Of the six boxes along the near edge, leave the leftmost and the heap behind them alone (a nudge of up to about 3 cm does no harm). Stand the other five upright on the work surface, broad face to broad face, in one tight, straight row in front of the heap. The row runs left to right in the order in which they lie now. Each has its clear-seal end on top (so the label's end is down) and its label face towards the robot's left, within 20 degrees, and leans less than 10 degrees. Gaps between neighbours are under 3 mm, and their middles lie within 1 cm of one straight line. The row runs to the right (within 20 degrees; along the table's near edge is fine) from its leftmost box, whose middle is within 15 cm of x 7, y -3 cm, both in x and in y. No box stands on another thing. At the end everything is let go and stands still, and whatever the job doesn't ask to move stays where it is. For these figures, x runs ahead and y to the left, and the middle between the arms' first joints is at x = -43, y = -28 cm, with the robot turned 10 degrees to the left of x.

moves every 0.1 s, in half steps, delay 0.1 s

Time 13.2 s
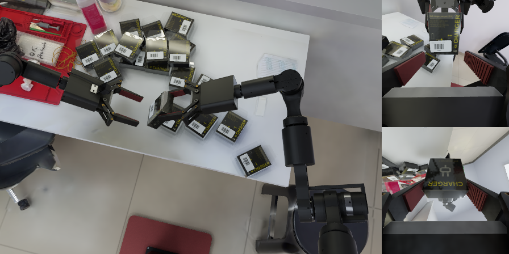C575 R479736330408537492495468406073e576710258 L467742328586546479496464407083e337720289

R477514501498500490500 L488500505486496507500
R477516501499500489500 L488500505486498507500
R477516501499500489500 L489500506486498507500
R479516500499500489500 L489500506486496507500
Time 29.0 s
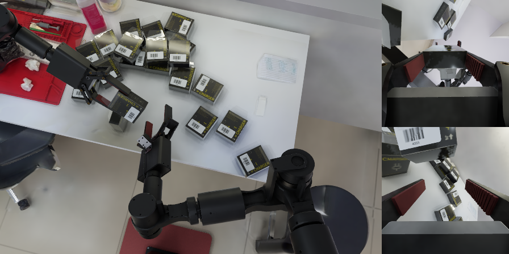C575 R481747331502549587570437534084e557689266 L455735333581535454554425538073e344705305

R624580540455570530500e516492506
R613578517453576536500e516490506
R594572492453578541500e517490507
R566560476453576544500e519488509
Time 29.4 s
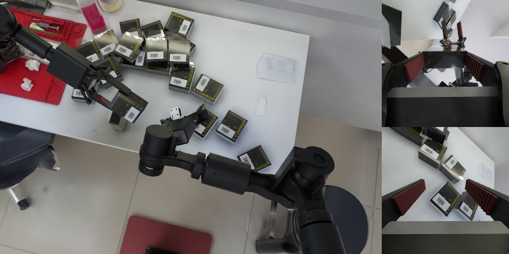C575 R506764337526578557593464506084e560688268 L455735333581535454554425538073e344705305

R539542468455574545500e517488507
R513526464458568545500e517488507
R494510468463560542500e516490506
R484498476470550537500e514492505
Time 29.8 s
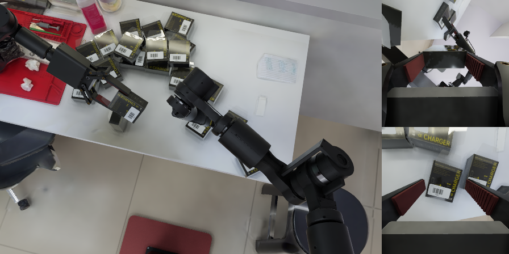C575 R512772330515598516592491463084e563685269 L455735333581535454554425538073e344705305

R482494484478536528500e513494503
R488492492488520516500e506494502
R497496497495508506500e502498501
hold
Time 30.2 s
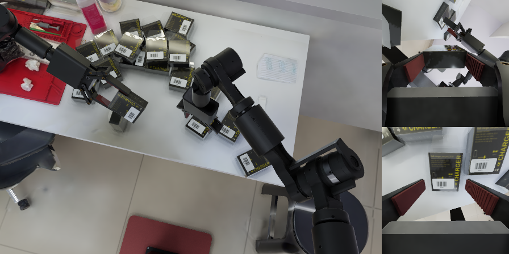C575 R509771327500600501582500443084e565684270 L455735333581535454554425538073e344705305

hold
hold
hold
R500510497 L503506497511510502500
R500520497 L508512494523522504500
